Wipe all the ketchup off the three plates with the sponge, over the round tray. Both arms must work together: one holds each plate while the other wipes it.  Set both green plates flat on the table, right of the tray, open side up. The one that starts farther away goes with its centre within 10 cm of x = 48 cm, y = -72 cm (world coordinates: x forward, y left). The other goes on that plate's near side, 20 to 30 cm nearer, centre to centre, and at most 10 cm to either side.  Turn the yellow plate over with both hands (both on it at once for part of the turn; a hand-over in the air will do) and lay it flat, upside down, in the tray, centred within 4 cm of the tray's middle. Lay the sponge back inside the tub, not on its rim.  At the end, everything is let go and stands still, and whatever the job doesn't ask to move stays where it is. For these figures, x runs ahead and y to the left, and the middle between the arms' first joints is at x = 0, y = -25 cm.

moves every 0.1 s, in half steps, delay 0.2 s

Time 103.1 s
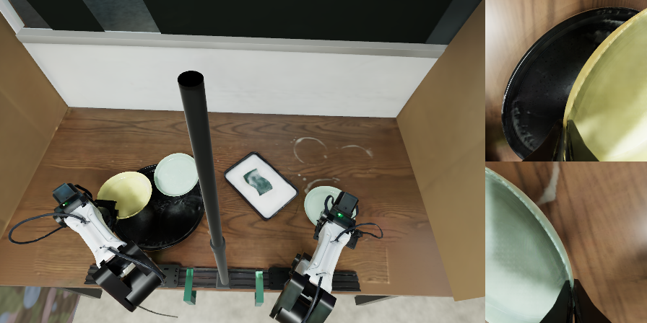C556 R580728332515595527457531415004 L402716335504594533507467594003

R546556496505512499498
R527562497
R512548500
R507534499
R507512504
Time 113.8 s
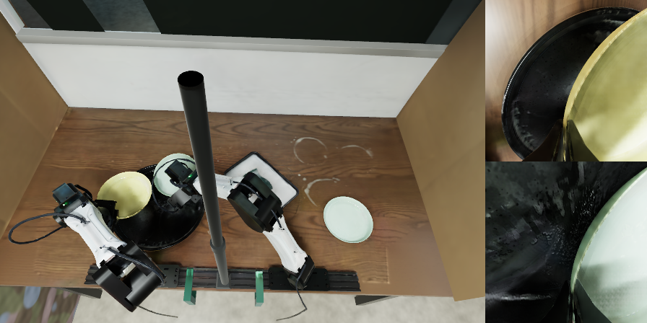C556 R455740377483590540427461556004 L402716335504594533507467594003

R502404513504506505497
R519400515505512507497
R567416520505530512497
R603422529506546517497
R644444529506562517497
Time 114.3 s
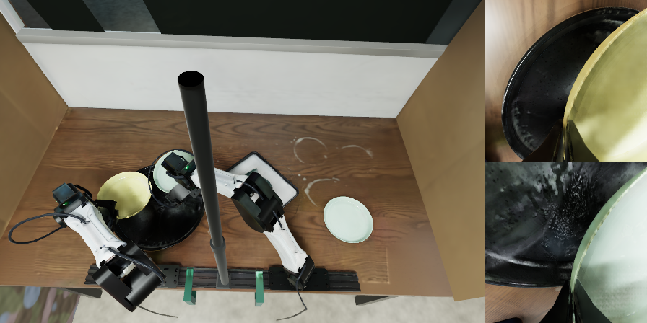C556 R457731378487592537426466559004 L402716335504594533507467594003

R667472526504570514497
R676492522501574510497
R677498520501576510497
R674494521503576511497
R675490519505576512497
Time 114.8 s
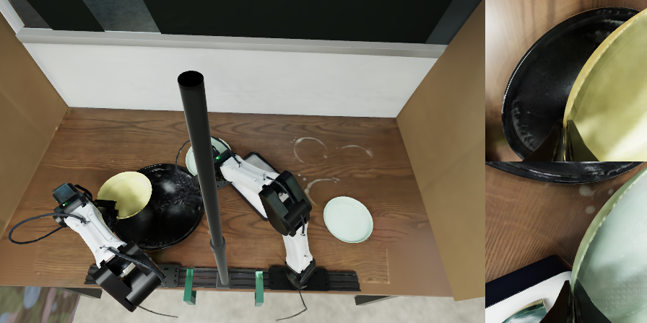C556 R487725384496591541456462581004 L402716335504594533507467594003

R675492519505576512498
R675494517503574511498
R673498516504574509497
R670500512502572508498
R668500508501570510498
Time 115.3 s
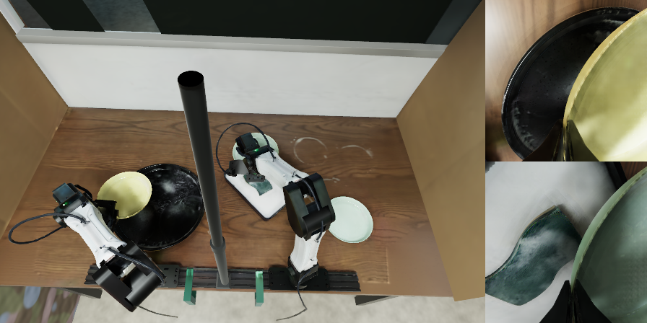C556 R523725391510592538502462592004 L402716335504594533507467594003

R666500507501570510498
R663502505499570511498
R659502512499568511498
R653506523501566510498
R649512525501566510498
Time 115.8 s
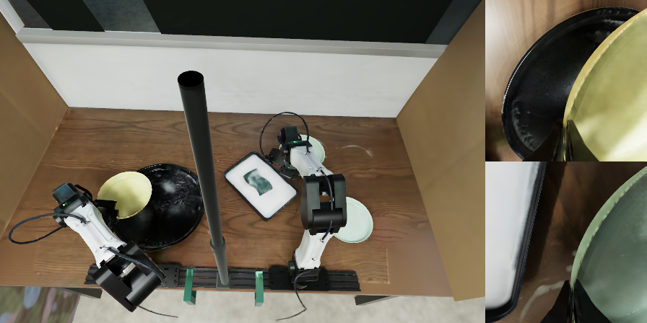C556 R560726394523593528547464580004 L402716335504594533507467594003

R621530518501552507498
R594544517501540505498
R554562510502524504498
R531570511503512502498
R512560502501506503498
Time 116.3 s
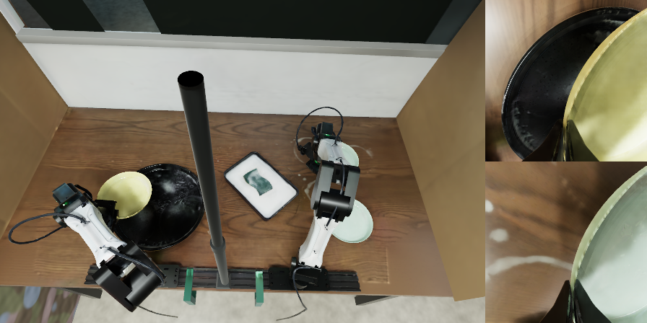C556 R588732397528594518574467559004 L402716335504594533507467594003

R503558486495504504498
R498546478494504503498
R498532478494504503498
R498522478495504501498
R498520480495504501498
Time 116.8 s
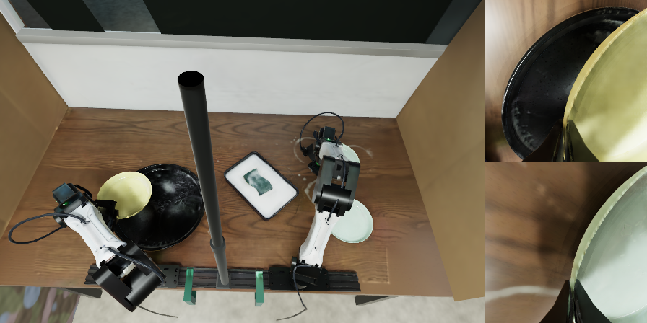C556 R591739401527594520576466555004 L402716335504594533507467594003

R498520480495504501498
R499520481495504501498
R499516486
R500510491
R500508496
R499504497
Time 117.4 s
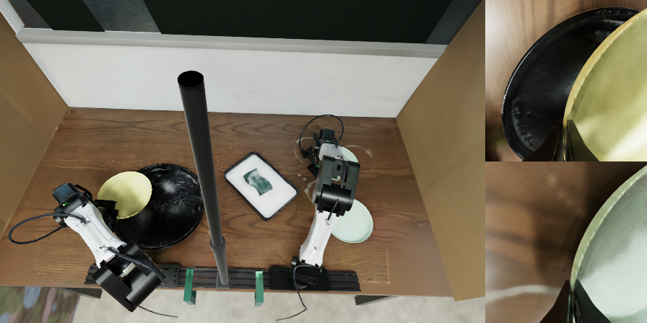C556 R591741399527595518577468555004 L402716335504594533507467594003

hold
hold
hold
hold
R500500500500500500538 L504494505502506508498
R500500500500500500538 L509488508506512517498
